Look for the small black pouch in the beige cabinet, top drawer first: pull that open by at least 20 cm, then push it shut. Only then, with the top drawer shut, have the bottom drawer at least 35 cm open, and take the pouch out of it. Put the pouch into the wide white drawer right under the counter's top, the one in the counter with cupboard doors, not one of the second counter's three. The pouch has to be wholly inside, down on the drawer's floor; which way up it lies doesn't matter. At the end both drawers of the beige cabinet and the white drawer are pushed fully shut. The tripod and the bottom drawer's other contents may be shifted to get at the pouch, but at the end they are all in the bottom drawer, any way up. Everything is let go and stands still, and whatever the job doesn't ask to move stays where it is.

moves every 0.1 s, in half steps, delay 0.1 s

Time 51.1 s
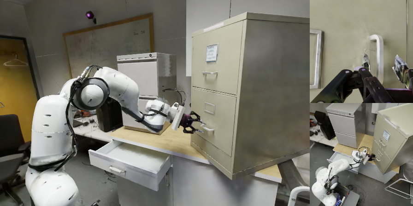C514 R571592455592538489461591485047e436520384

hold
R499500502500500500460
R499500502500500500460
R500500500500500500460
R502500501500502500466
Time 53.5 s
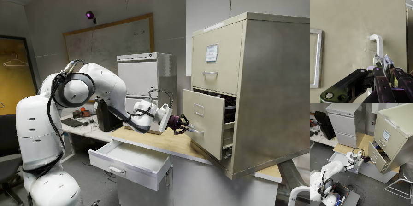C514 R553591448592538487461591486012e425514374

R368502454
R368502454
R365502455
R367502456
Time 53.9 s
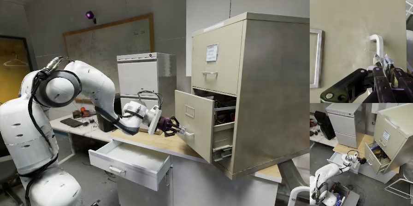C514 R537591442592537487461591486012e417512365

R367502456
R367500456
R369500457
R369500457
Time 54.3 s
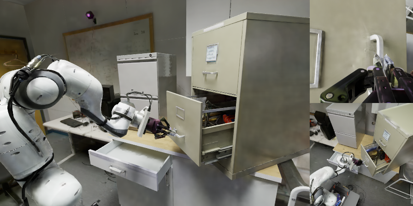C514 R523591437592537487461591486012e409511355

R369500457503496503490
R372500460503496503490
R372500460503494503490
R372500460501494503490
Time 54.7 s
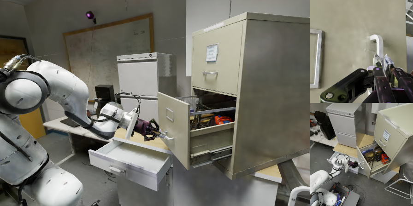C514 R509591432592537486461591486012e402512346

R375500462501494503490
R375500462501494503490
R377500462501494503490
R385500465501494503490
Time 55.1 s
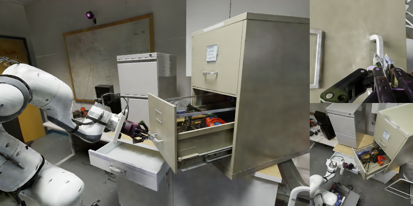C514 R497591428592538486461591486012e397514337

R409500475501494503490
R422500480501494503490
R433500484501494503490
R439500487501494503490
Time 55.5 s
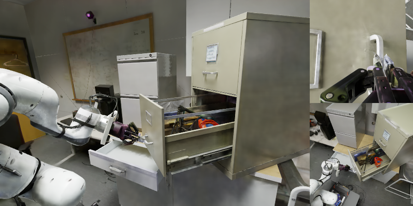C514 R485591424592537487461591486012e394518328

R444500489
R448500490
R454500492
R457500494
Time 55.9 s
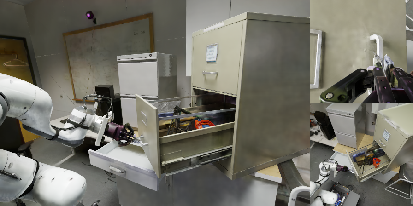C514 R480591422592537487461591486012e393520324

R459500495
R461500495
R461500495
R467500498e508512473
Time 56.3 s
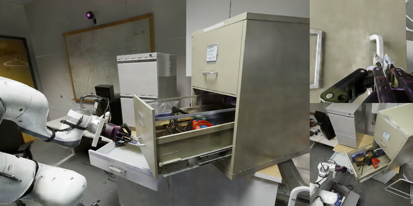C514 R477591421592537487461591486012e393521321

R473500498e509510478
R477500499
R482500502
R484500502
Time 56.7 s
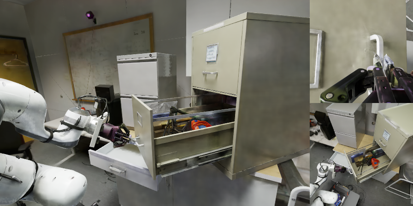C514 R475591420592537488461591486012e394522320

R484500502
R484500502
R484500502
R464488505501496503540
R441476507501496503540
R425450509506498507540
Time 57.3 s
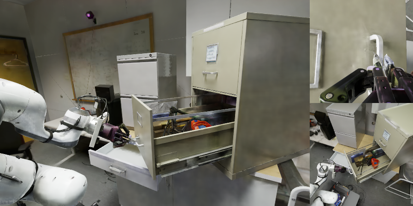C514 R473592420592538487461591486022e394522319

R426422514512500507536
R452384513525504514528
R474358511535506520519
R490340509542508525510
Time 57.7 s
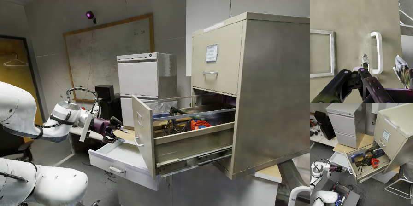C514 R464582421590541489458590494053e395525314

R500334506545508528500
R505334504546510531500
R506336507546510531500
R508338507546510531500
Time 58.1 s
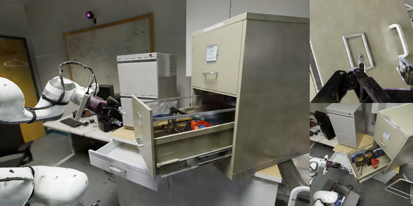C514 R462559422584554497447583518059e395530307

R509338510547510529500
R523352513544514530500
R533364515541518531500
R556392522536524534500
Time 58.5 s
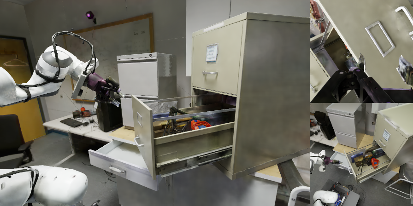C514 R463536422574567509437564543059e395529308

R572414530531530536500
R590444538527534536500
R602464542522536537500
R584476537515528527500
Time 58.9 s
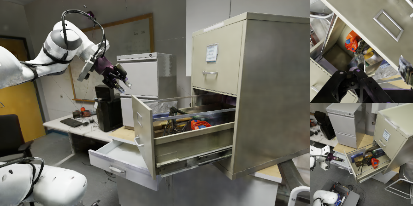C514 R473527424562578511434545560059e397524315

R585482536513528527500
R586486532513530527500
R578486526512528524500
R589486526513530527500
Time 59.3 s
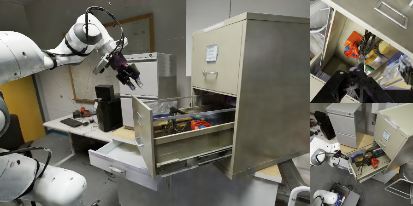C514 R483528427553584508437533570059e400519324

R594488528512530529500
R587486526512528524500
R593490526512530524500
R597492527513532527500
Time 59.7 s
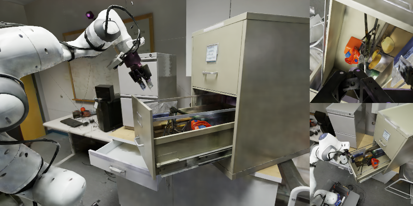C514 R493529429542590508443520579059e405514334

R587492524510528523500
R591504525508528523500
R589516524506528522500
R585522525506528522500
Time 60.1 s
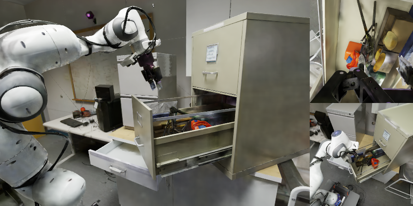C514 R505532433529595508453507588059e412512346

R571512517505522515500
R559512515502518512500
R546512509502516507500
R540512507500514506500
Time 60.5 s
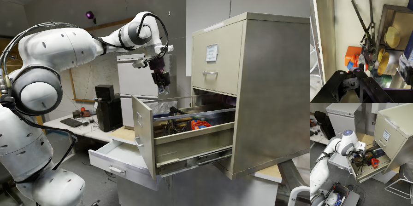C514 R511538435521598507460502592059e417511355

R537512504500512504500
R535510503500510504500
R533506502501510503500
R532504500501510503500
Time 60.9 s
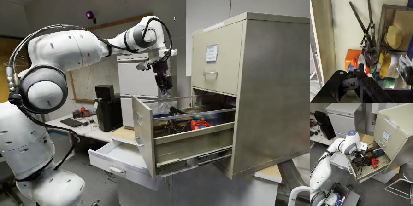C514 R513542436518598506463501593059e419511358

R532504500501510503500
R532504500501508503500
R530500499502508501500
R529496498502506501500
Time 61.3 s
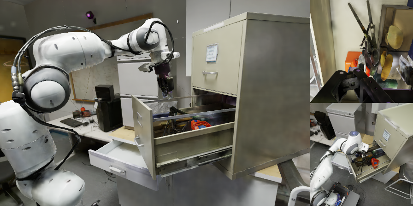C514 R515544437516599505465501594059e420512359

R526490499501506498500
R524488499
R522488498
R523488496
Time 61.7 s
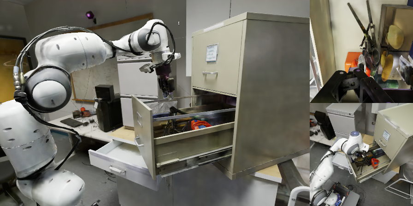C514 R515544437515599505466500594059e420512360

R520490497
R514494497
R507496498
R502498501
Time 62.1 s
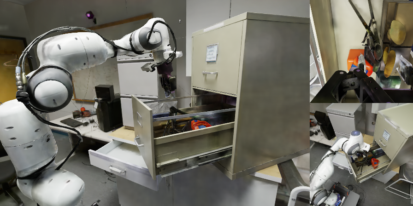C514 R518543436517598505468500595059e421512362

hold
hold
hold
hold
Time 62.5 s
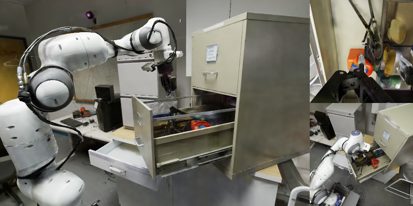C514 R518543437517598505468501595059e421512362

R504528501
R507550505
R510568506
R512558507
R512554507503502497500
R510546506
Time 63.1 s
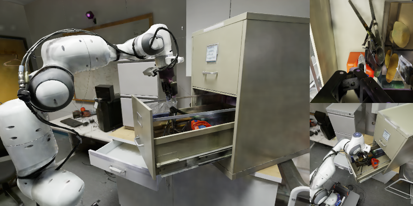C514 R519550437515599503468502595059e421512362

R508542507506502496500
R506540507
R504534506
R502530505
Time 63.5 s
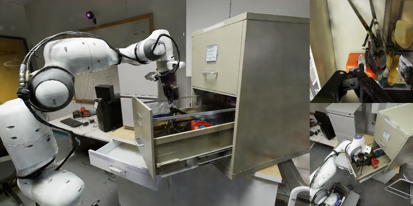C514 R521555438515599503469501595059e421512362

R500528504
R500526504
R499526504
R499520502
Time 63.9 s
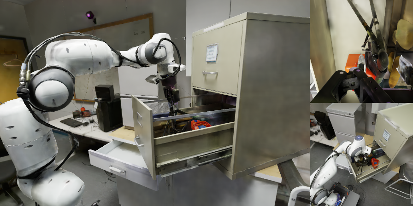C514 R521558438515599503469501595059e421512362

R497514501
R496510500
R495508502
R495506502
